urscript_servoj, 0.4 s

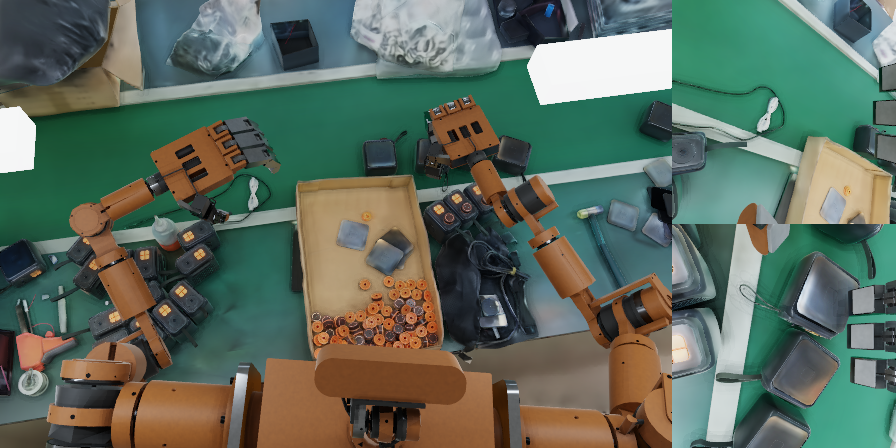R joints 152 -73 -144 -61 14 23 29, 681 -177 97, -25 -9 -96, -82 55 16, 83, tips -129 -42 140, -185 -135 129, -164 -166 126, -138 -192 113. L joints -100 -79 -123 100 -93 -88 -103, 492 317 221, -2 10 -99, 99 -14 -4, 114, tips -131 41 141, -208 171 111, -181 199 109, -155 226 96. Camera -46 55 1355, 39 2 -92, 6 -100 1
servoj([2.6466, -1.2742, -2.5191, -1.0649, 0.2509, 0.4047, 0.5042]) # right
rq_move(70) # right
set_thumb([-0.129, -0.042, 0.140]) # right
set_index([-0.185, -0.135, 0.129]) # right
set_middle([-0.164, -0.166, 0.126]) # right
set_ring([-0.138, -0.192, 0.113]) # right
servoj([-1.7393, -1.3843, -2.1507, 1.7426, -1.6256, -1.5300, -1.8039]) # left
rq_move(14) # left
set_thumb([-0.131, 0.041, 0.141]) # left
set_index([-0.208, 0.171, 0.111]) # left
set_middle([-0.181, 0.199, 0.109]) # left
set_ring([-0.155, 0.226, 0.096]) # left

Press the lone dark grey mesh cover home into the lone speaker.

servoj([2.6265, -1.2752, -2.4706, -1.0885, 0.2829, 0.4498, 0.4251]) # right
rq_move(72) # right
set_index([-0.184, -0.134, 0.129]) # right
set_middle([-0.163, -0.166, 0.126]) # right
rq_move(15) # left
set_thumb([-0.132, 0.041, 0.141]) # left
